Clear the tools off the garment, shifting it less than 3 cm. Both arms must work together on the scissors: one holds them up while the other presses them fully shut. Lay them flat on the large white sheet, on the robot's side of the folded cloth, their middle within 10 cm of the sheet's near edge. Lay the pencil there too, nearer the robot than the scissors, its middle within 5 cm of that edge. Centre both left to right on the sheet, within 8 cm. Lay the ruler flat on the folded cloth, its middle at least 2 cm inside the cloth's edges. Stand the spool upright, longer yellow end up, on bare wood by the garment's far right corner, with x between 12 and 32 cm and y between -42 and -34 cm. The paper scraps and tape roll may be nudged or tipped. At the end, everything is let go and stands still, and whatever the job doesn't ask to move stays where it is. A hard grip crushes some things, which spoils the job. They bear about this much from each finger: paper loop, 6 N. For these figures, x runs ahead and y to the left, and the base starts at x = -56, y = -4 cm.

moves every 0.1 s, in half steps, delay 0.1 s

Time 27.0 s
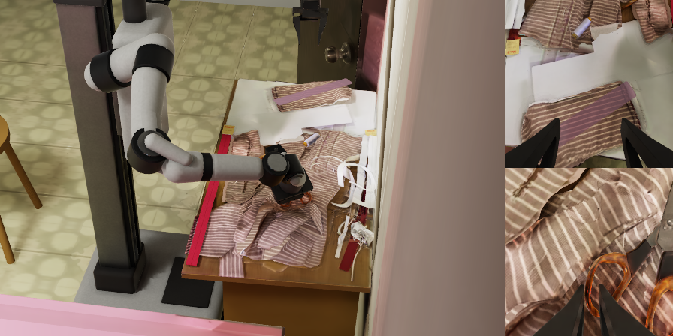C540 R526854640480590538590501545011e452782602 L548814761496577436400500506051e465745801

R496510503e507490503
R496506503
hold
hold
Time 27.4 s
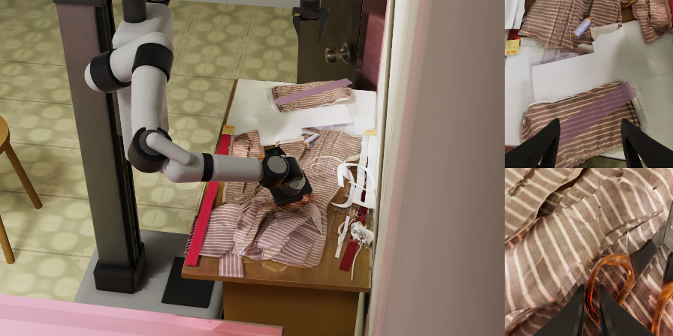C540 R526856641480590538590501544011e453782602 L548814761496577436400500506051e465745801

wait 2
R498502500500500500489
R498500500500500500489
R498502498500500500495
hold
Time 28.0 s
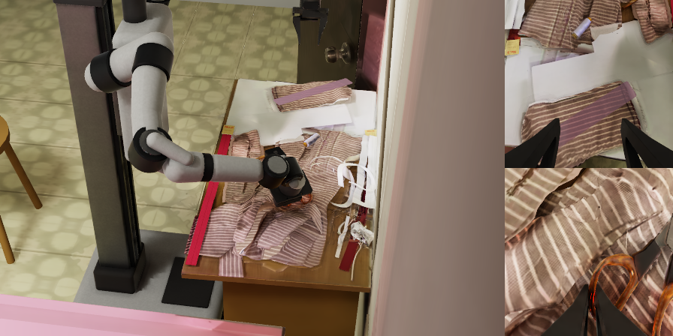C540 R526856641480590538590501544005e453782602 L548814761496577436400500506051e465745801

hold
R500488498 L478508475496500503500
R500476500 L456518452493500505500
R500452500 L447524439491500507500
R502430502 L453520442493498505500
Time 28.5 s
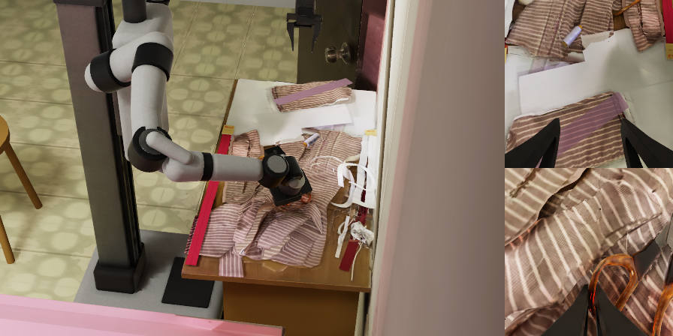C540 R526855641480590539590500545005e452780602 L542817755493575434400497507051e463744801

R491434520500498502496 L453518444493498505522
R477448538 L451518443491498505522
R458466569501496508496 L451520445491498505512
R450474582503496510496 L451522443491498505500
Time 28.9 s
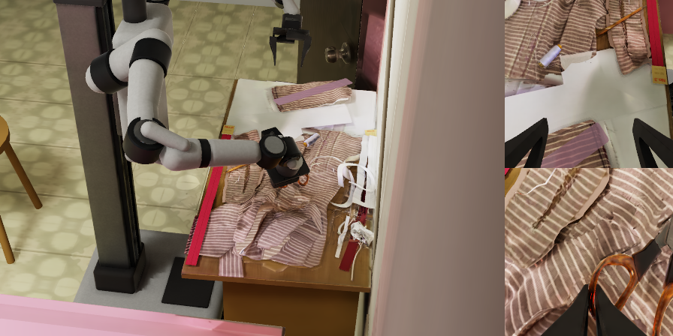C540 R522844647478590539589502546005e450774601 L532821743491570430400494507071e460744802

R449474590505496507496e499474504 L451522443491498505500
R452474588503496506496e503476504 L449522443491498507500
R454472588503496506496 L449524443491498507500
R457470591503496506496 L447526443491498507500
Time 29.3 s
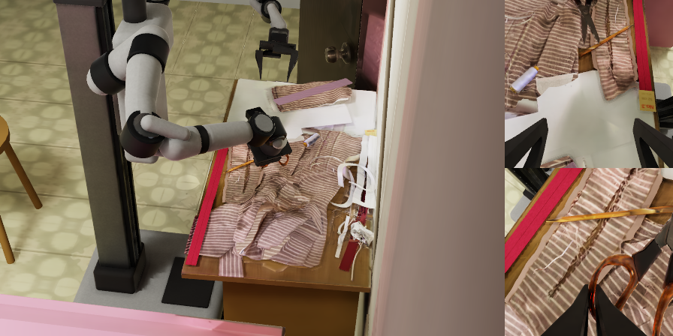C540 R511841665471587540587507549005e450771601 L522825731489566425401491507071e459744802

R450474596505494507496 L447528441491498507500
R450474598505494505496 L447528439491500507500
R474482558 L468516462495500505500
R495488521e509490505 L487506482
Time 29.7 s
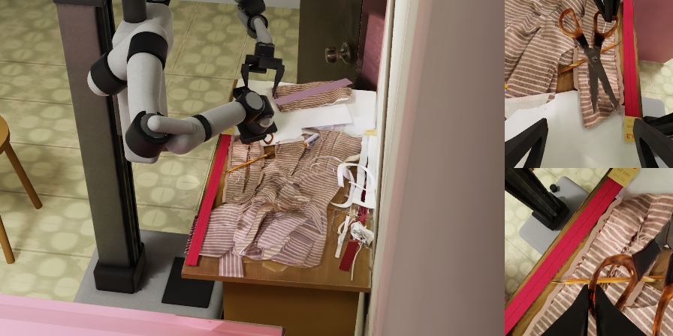C540 R501837683465584540585510552005e453771602 L512830721488560421401487505071e459746803

R506494499e502486502 L499500494
R504494499 L499500494
R502492502 L499502496
R502494502 L499502496
